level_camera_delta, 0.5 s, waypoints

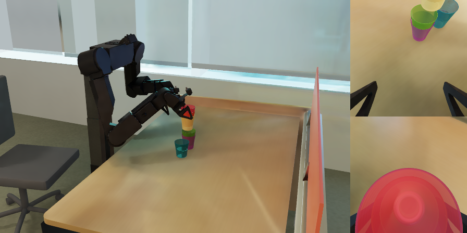R 68 641 1776, 67 71 20, 29 0 -96, 73. L 3 692 1977, 35 72 -59, -85 -2 -53, 99. Camera 836, 0 34 94, 100 0 0

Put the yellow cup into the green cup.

R504498516500499499490 L501492499500501497501
